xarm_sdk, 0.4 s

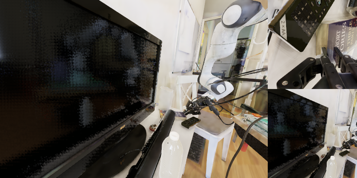R 447 290 40, -5 72 -69, -5 69 72, 19. Camera -347 527 403, 94 22 -24, 24 -97 3
arm.set_servo_cartesian([447.1, 289.7, 39.6, 133.8, 0.1, -176.1])
arm.set_gripper_position(180)

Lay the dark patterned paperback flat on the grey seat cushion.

arm.set_servo_cartesian([449.5, 282.0, 34.0, 134.0, -0.1, -176.0])
arm.set_gripper_position(183)
